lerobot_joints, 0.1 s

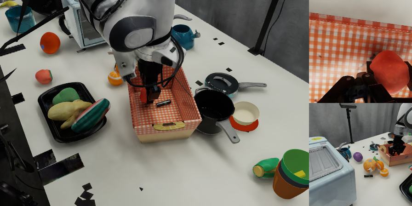R joints -6 40 9 -110 1 149 17, 610 46 45, -2 11 -99, 29 95 10, 43. Camera 291 -458 585, 41 59 -69, 83 -56 0
{"j1.pos": -5.9, "j2.pos": 39.5, "j3.pos": 8.6, "j4.pos": -110.1, "j5.pos": 0.9, "j6.pos": 149.3, "j7.pos": 17.3, "grip.pos": 49}

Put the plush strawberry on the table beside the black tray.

{"j1.pos": -6.7, "j2.pos": 28.5, "j3.pos": 10.1, "j4.pos": -114.0, "j5.pos": 1.7, "j6.pos": 141.3, "j7.pos": 18.3, "grip.pos": 3}
